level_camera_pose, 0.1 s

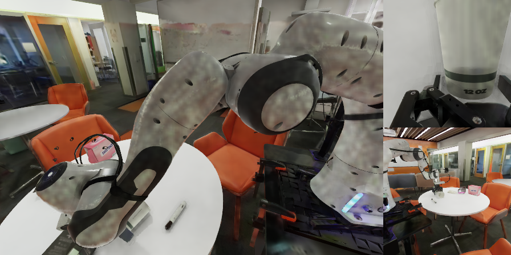R -267 568 300, 12 98 19, 84 0 -54, 88. Camera 587, -2 48 88, 100 4 0
R433642325512598519584500446088

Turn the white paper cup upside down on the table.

R432643325511598517585500447088
